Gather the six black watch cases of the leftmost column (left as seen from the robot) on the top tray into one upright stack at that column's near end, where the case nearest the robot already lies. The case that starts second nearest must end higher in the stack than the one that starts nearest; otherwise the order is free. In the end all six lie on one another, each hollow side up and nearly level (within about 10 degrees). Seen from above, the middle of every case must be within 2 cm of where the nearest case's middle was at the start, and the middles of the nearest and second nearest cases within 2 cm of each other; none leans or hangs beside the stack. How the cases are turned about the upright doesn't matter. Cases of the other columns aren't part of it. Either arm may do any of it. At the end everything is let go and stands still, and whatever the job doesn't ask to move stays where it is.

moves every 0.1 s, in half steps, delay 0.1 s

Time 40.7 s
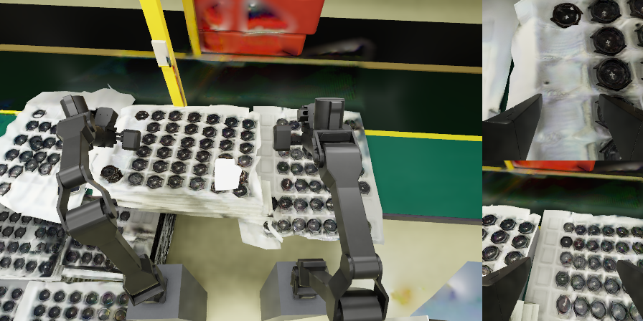C559 R538645362495565576600502504086 L404681391513582556598497481054

L521504628510508498500
L519506614508506499500
L516506601506506499500
L513502571506504499500
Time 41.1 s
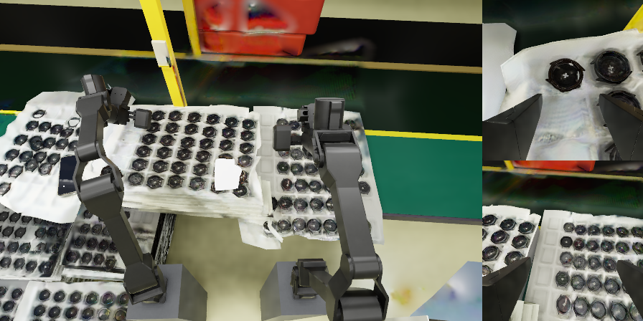C559 R538645362495565576600502504086 L408683411516580558597497478054

L508502543
L502500520
L499498506
hold
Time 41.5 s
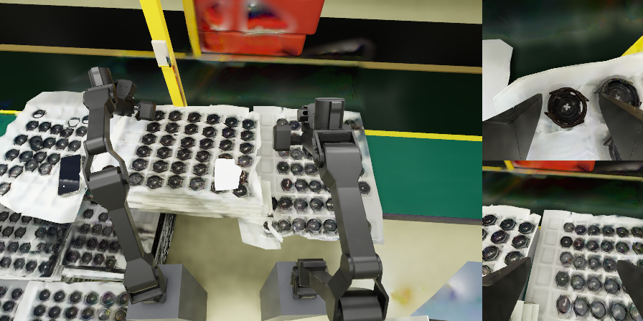C559 R538645362495565576600502504086 L409684416517579559597497477054

hold
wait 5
L500514500500504500500
L498530498500506500500
L498530500
